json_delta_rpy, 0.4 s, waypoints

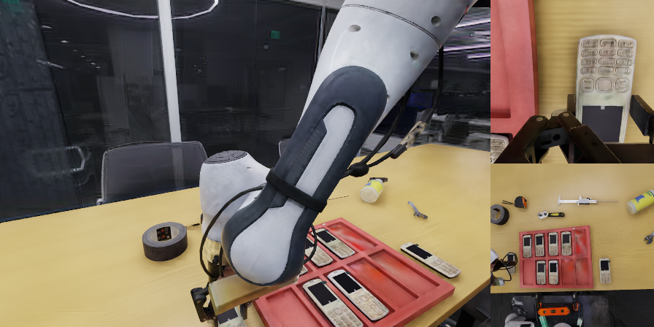R 405 334 23, -1 0 -100, -1 100 0, 55. Camera 67 458 473, 86 -40 -31, -42 -91 0

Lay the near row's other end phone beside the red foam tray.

{"arm": {"position": {"x": 0.0, "y": 0.0, "z": -0.2}, "grip": 0.80}}
